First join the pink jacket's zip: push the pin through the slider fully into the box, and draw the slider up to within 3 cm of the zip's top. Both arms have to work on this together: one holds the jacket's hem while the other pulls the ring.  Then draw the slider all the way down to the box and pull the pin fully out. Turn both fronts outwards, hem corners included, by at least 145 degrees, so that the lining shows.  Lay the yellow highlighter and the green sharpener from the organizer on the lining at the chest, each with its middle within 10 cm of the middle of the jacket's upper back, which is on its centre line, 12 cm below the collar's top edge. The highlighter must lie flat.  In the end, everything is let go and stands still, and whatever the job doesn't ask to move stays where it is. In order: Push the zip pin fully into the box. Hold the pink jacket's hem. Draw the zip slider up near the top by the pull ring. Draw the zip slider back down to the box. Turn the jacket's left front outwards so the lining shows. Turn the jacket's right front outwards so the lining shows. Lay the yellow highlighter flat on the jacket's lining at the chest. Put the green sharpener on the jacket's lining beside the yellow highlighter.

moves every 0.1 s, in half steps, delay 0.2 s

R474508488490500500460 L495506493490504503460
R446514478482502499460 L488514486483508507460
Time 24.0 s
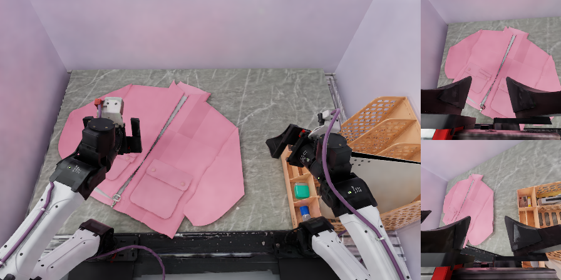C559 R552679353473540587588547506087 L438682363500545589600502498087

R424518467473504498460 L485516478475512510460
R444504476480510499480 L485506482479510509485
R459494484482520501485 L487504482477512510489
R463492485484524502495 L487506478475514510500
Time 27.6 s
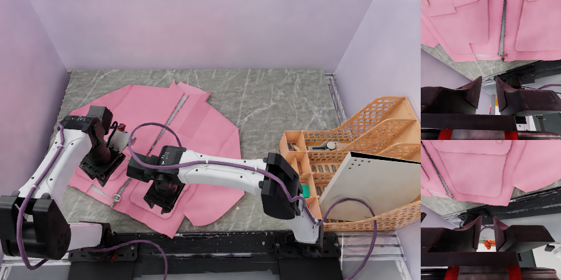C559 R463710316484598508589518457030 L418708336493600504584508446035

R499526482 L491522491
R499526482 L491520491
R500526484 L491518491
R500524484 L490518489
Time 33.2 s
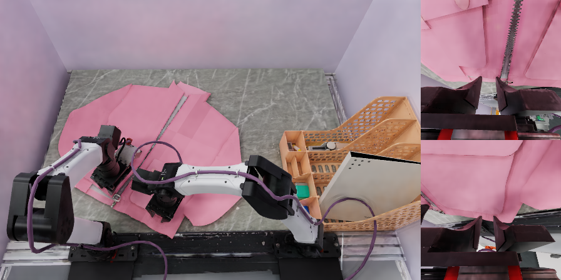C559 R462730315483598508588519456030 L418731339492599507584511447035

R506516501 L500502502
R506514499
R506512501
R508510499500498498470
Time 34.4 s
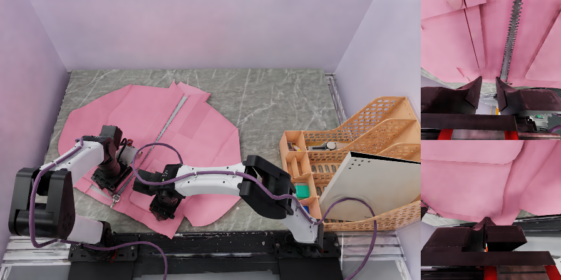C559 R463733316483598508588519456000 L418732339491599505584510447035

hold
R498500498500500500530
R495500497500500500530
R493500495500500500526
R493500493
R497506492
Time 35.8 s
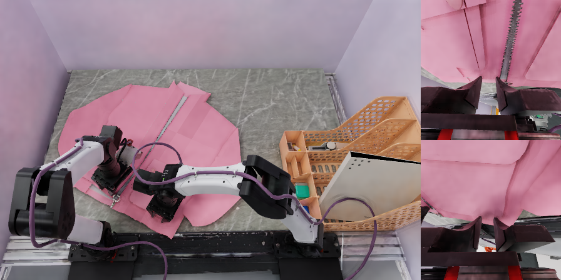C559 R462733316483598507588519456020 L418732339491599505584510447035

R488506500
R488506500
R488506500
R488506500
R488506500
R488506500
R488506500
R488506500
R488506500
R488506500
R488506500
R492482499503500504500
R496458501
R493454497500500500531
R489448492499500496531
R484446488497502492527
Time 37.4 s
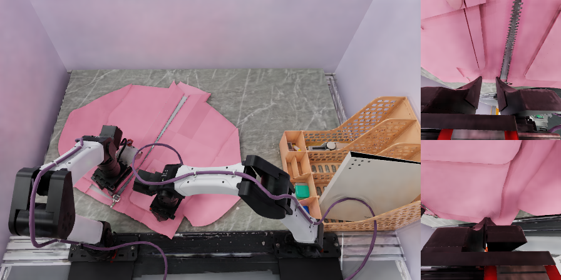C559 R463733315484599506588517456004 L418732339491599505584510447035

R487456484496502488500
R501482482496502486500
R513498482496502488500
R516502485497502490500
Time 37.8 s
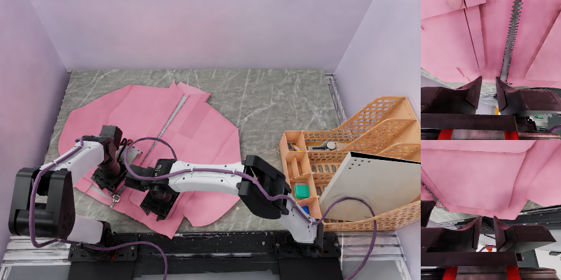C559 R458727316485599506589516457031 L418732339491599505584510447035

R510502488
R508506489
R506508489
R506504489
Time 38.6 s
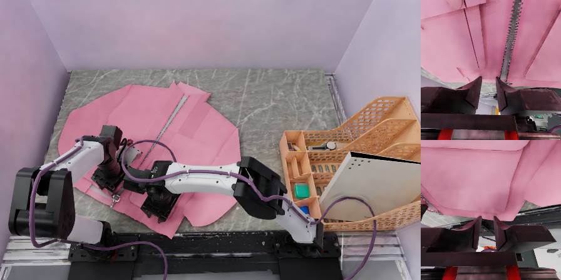C559 R460730315489599505589512457031 L418732339491599505584510447035

R506498489
R507496491
R503494493
R502494498
R502492500
R502494500
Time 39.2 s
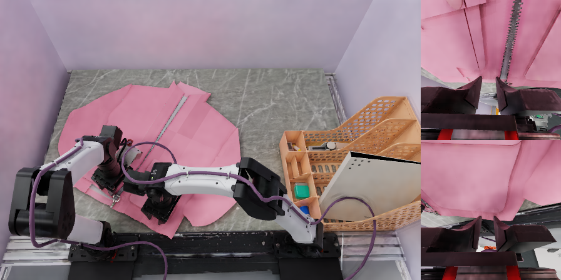C559 R460730314490599505589511456031 L418732339491599505584510447035

R502494500
R502494500
R502494500
R500494500
R500494500
R500494502
R498492500
R498494500
R498494500
R498494500
R498494500
R498494500
R498494502
R498494500
R498496500
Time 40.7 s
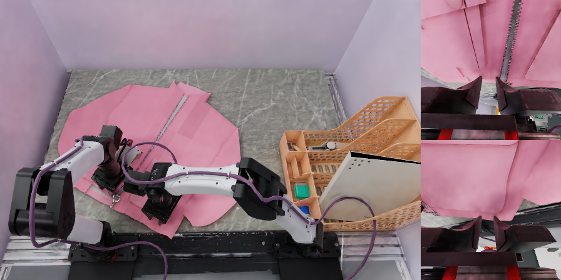C559 R460730314490599505589511456031 L418732339491599505584510447035

hold
hold
hold
R497504494
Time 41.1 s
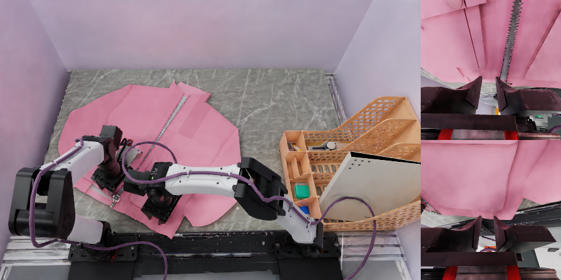C559 R460729314490599505589511456031 L418732339491599505584510447035

R496508488
R496508488
R497514490
R498520498
R498524502
R494526503
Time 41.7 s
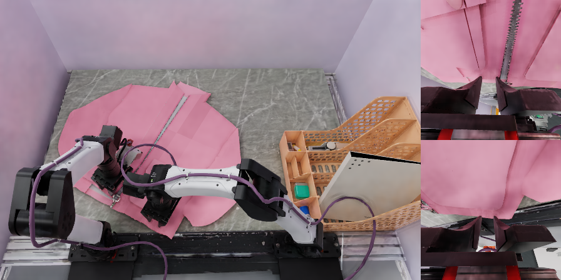C559 R461730312491599504590510457031 L418732339491599505584510447035

R490522503
R490522503
R490520503
R492518503
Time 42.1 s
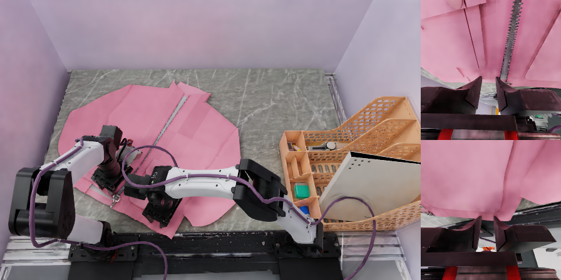C559 R461732312491599504590510457031 L418732339491599505584510447035

R492516503502504502469
R492516503502504502469
R492516503502504502480
R500516502500502498494
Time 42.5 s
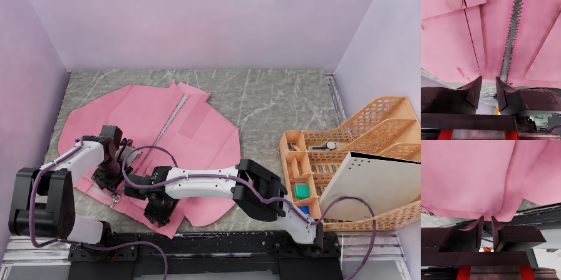C559 R460732312489599505589512456007 L418732339491599505584510447035

R502516502500502498494
R502516502500502498494
R502516502
R502516502
R502516502
R502516502
R502516502
R502516502
R502516502
R502516502
R502516502 L500502500
R502516502 L500502500
R502516502 L500502500498500498465
R502516502 L500502500498500498465
R502516502 L500502500498502498476
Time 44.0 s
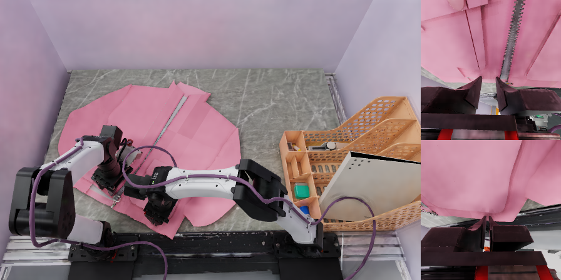C559 R460732312488599505589513456007 L418732339490599505584511447024

R502516502 L502502498497502496479
R502516502 L502502498497502496479
R502516502 L502502500497502496479
R502520502 L502490512504502497490
R502524502 L501478522508504497490
R502524502 L502476524508504497490
R502528502 L509478519508496497490
R502532502 L516480514508488497490
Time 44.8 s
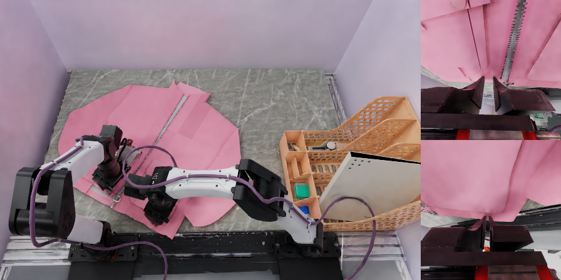C559 R460732312488599505589513456007 L418732339490599505584511447022

R502536502 L521482507508482497490
R502538502 L523482503508478497490
R502538502 L519482503508480497490
R502538502 L511482508508486497490
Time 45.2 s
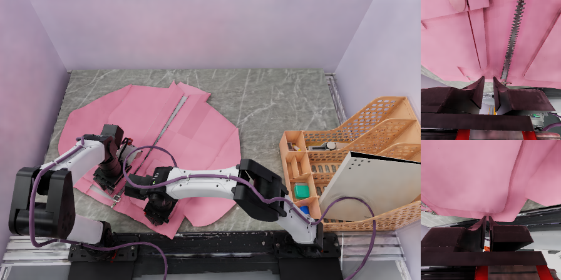C559 R460732312488599505589513456007 L419731338490599504587511451022

R502538502 L508484513508490497490
R502538502 L503488510508494497490
R502538502 L503490506506494497490
R502538502 L502494502504496499490
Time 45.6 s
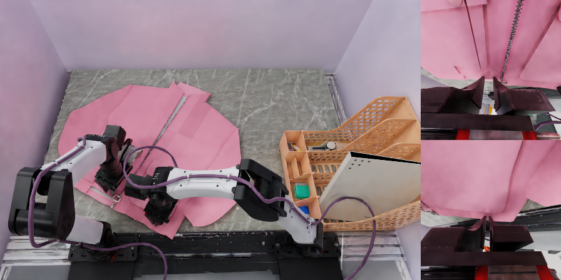C559 R460732312487599505589514456007 L421731337490599503589510455022

R502538502 L501498496502496500490
R502538502 L501500494
R502538502 L501500494
R502538502 L501498494
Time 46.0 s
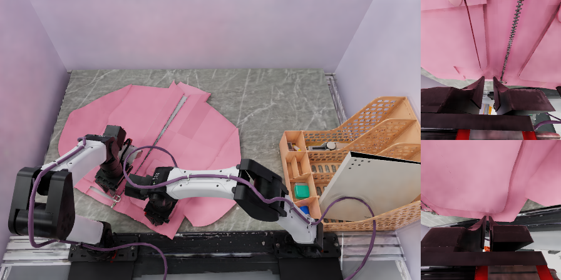C559 R460732312487599505589514456007 L421731337490599503589510456022

R502538502 L501496496
R502538502 L499496496
R502538502 L499494496
R502538502 L501496496
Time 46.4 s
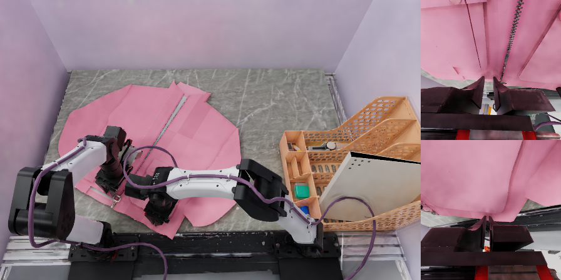C559 R460732312487599505589514456007 L421732337490599503589510456022

R502538502 L502496498
R502538502 L500496498
R502538502
R502538502
R502538502
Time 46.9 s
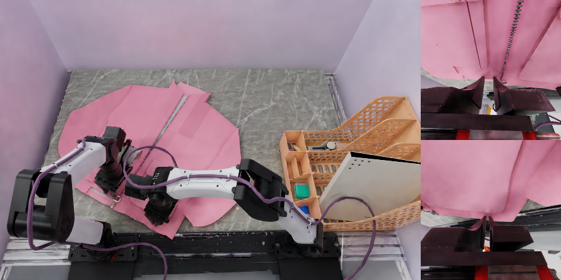C559 R460732312487599505589514456007 L421731336490599504589510456022

R502538502
R502538502
R502538502 L497500490498498500490
R502538502 L493500483
R502538502 L490500475
R502538502 L490500471
R502538502 L492500477
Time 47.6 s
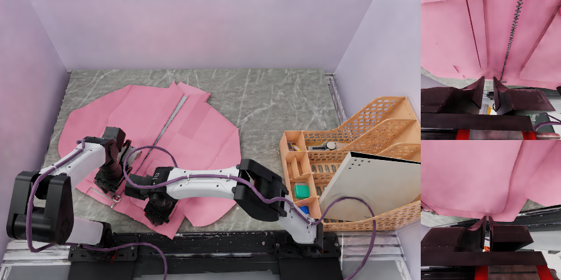C559 R460732312487599505589514456007 L420731335490599505589512456022

R502538502 L492502477
R502538502 L492504477495498497490
R502538502 L492504475495498497490
R502538502 L492504473495498497490
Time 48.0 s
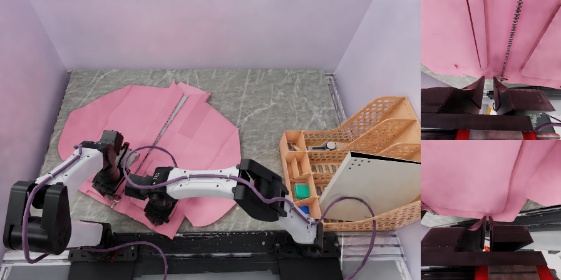C559 R460732312487599505589514456007 L419731333489599506589513457022

R502538502 L492502473495498497490
R502538502 L492502473495498497490
R502538502 L494502477493498497490
R502538502 L497504482493498495490
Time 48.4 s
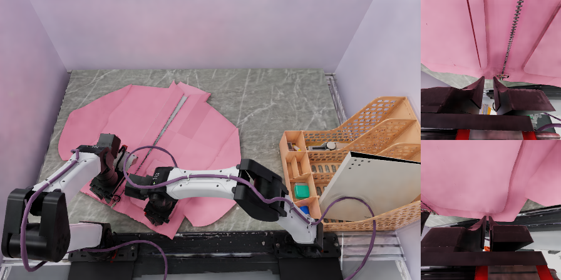C559 R460732312487599505589514456007 L417730330489599507589513457022

R502538502 L498504484493498497490
R502538502 L498506484491498497490
R502538502 L498506484491498497490
R502538502 L498506484491498497490
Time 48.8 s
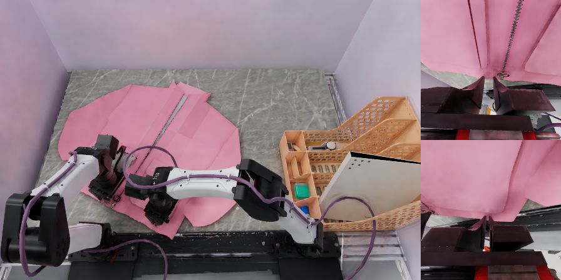C559 R460732312487599505589514456007 L417730330489599508589513457022

R502538502 L498504484491498497490
R502538502 L498504484492498499490
R502538502 L498504486492498501490
R502538502 L498504486494498501490
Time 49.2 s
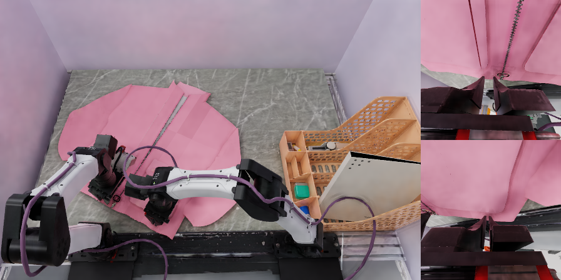C559 R460732312487599505589514456007 L417731330491599507590511457022

R502538502 L500502486494500501490
R502538502 L498500486
R502538502 L498500486
R502538502 L498500486
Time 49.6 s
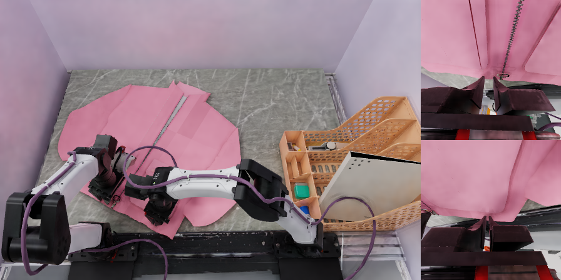C559 R460732312487599505589514456007 L417731330491599506590511458022

R502538502 L498500488
R502538502 L498500486
R502538502 L498500488
R502538502 L500500488
R502538502 L500500488
R502538502 L500500488
R502538502 L497500494496500501514
R502538502 L496500503496500501511
R503538504 L496500503496500501510
R503538504499502494494 L491498507
R503538504499502494494 L503462530510504500500
R503538504499502494494 L508424551518506499500
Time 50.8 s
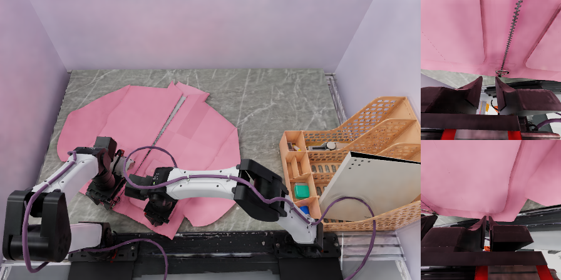C559 R460732312487599505589514457007 L416731324490599496591507459033

R503538504499502494494 L531424574531506491509
R503538504499502494494 L550440592542508484509
R503538504499502494494 L557470584541510480507
R503538504499502494494 L560490578539510478500
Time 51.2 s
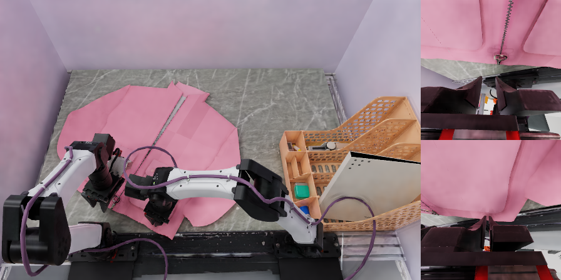C559 R460732312487599505589514457007 L418723323491599495591506460040

R503538504499502494494 L555496585539508480500
R503538504499502494494 L552498589542508482500
R503538504499502494494 L544506588540508484500
R503538504499502494494 L535510586538506486500
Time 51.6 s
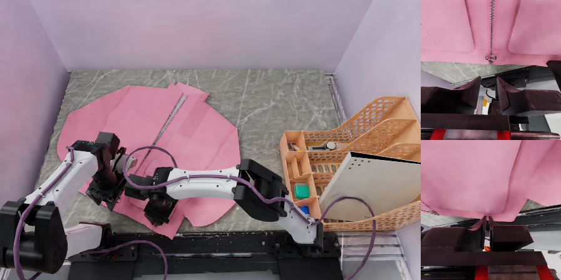C559 R460732312487599505589514457007 L423723323496600496591502459041

R503538504499502494494 L529512583537508488500
R503538504499502494494 L527512583537508490500
R503538504499502494494 L525512583535508491500
R503538504499502494494 L524514581535508491500
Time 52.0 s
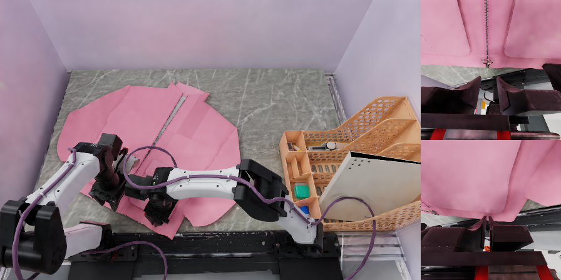C559 R460732312487599505589514457007 L424725323498600497592501460041

R503538504499502494494 L524510581535510491500
R503538504501502494494 L524504581535510491500
R503538504499502494494 L525500583535510491500
R503538504499502494494 L525496583535510491500
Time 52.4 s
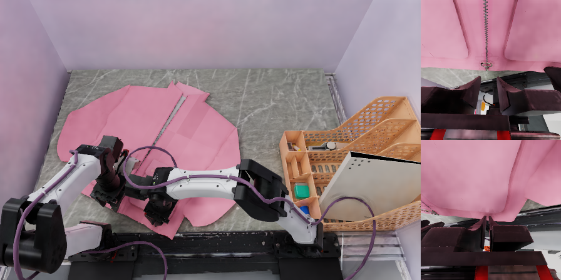C559 R460732312487599505589514457007 L424727323498600498592501460041

R503538504499502494494 L524496581533510491500
R503538504499502494494 L524496579533510491500
R503538504499502494494 L522496578531508491500
R503538504501502494494 L517494572529506494500
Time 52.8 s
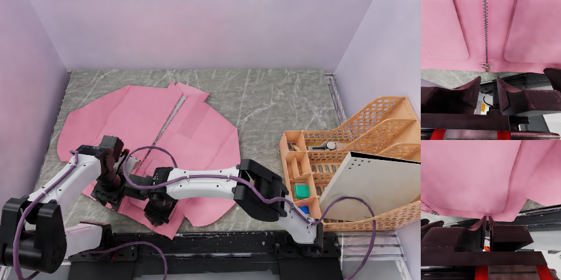C559 R460732312487599505589514457007 L425727324499600500591501459041

R503538504499502494494 L512492565525506494500
R503538504499502494494 L510492553522504497500
R503538504499502494494 L506496540518504497500
R503538504501502494494 L504500524510502499500
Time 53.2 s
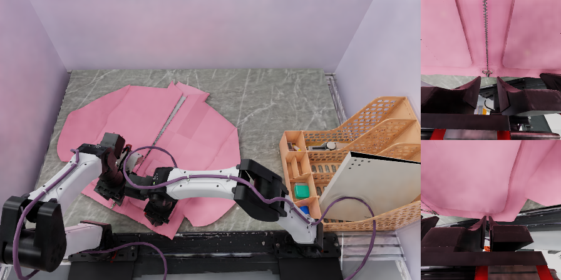C559 R460732312487599505589514457007 L427727330501600508591502458041

R503538504501502494494 L500500512
R503538504499502494494
R503538504499502494494
R503538504499502494494
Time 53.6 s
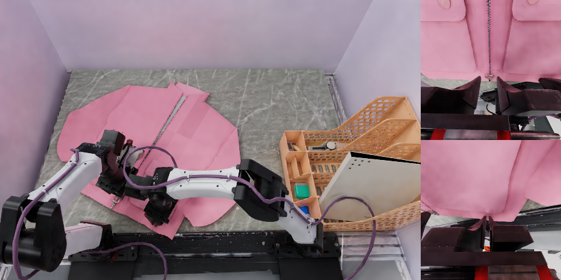C559 R460732312487599505589514457007 L427727334502599513590503456041

R503538504499502494494
R503538504499502494494
R503538504499502494494
R503538504501502494494
R503538504499502494494
R503538504499502494494
R503538504501502494494
R503538504499502494494
R503538504499502494494
R503538504499502494494
R503538504501502494494 L497510490496498501500
R503538504499502494494 L494518485492496501500
R503538504499502494494 L494518485492496501500
R503538504501502494494 L493524483488496502500
R503538504501502494494 L495524481486496502500
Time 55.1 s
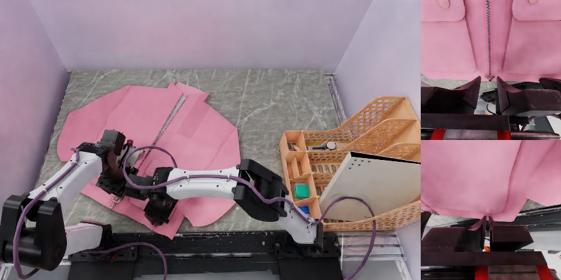C559 R460732312487599505589514457007 L427728333502599510590503456041

R503538504499502494494 L495524481488496502500
R503538504499502494494 L495524481488496502500
R503538504499502494494 L495522481488496502500
R503538504501502494494 L495522481488496502500
